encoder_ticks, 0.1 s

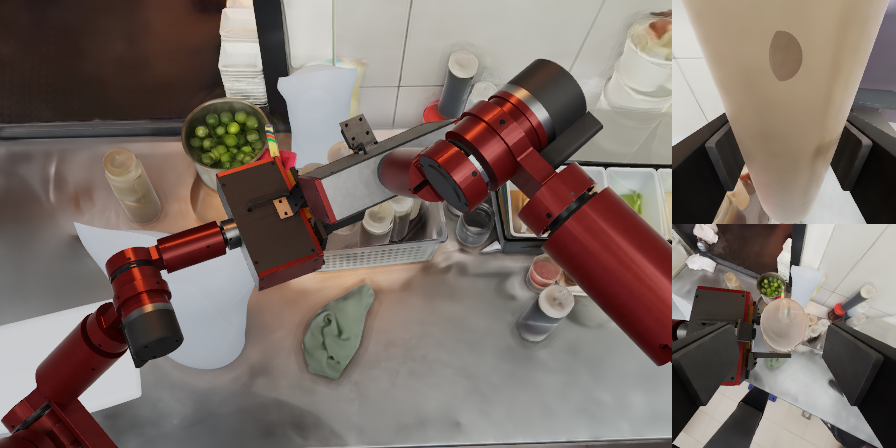R joints 44 102 132 44 -31 60 16, 454 -45 508, 51 22 -83, 40 -91 0, 64. L joints -121 -101 140 -105 -28 48 4, 476 -37 393, 36 -92 -12, -93 -37 0, 47. Camera 65 -11 1197, 42 -2 -91, -4 -100 0
2545,3212,3554,2545,1696,2731,2226,64,673,899,3645,853,1734,2594,2089,47

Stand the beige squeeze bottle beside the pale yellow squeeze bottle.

2559,3205,3558,2552,1697,2740,2227,64,664,896,3644,851,1735,2602,2081,3
